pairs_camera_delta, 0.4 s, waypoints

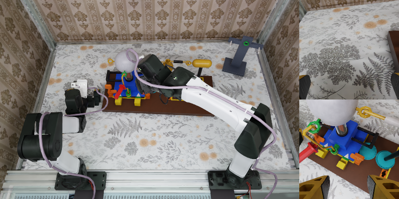R -9 -70 866, -30 -14 94, 90 -36 24, 43. L -299 -39 1050, -7 -57 82, 100 -1 8, 93. Camera 959, -3 -50 -87

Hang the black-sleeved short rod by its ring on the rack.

R: position x=+62 y=-35 z=+8 rotation rx=+0.6 ry=+11.8 rz=-33.2 grip=+1 | L: position x=+0 y=+0 z=+0
